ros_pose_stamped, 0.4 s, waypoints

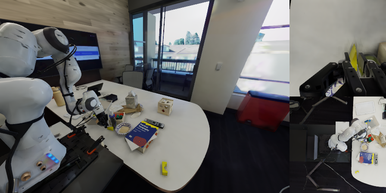R 381 87 52, 8 -23 -97, 91 41 -2, 23. Camera -6 -540 655, 78 45 -44, 49 -87 -1
pose: {position: {x: 0.3808, y: 0.0866, z: 0.0516}, orientation: {x: 0.537, y: 0.835, z: -0.074, w: 0.097}}
gripper: {position: 0.0232}

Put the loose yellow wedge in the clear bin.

pose: {position: {x: 0.3877, y: 0.0846, z: 0.0254}, orientation: {x: 0.535, y: 0.836, z: -0.067, w: 0.102}}
gripper: {position: 0.0234}
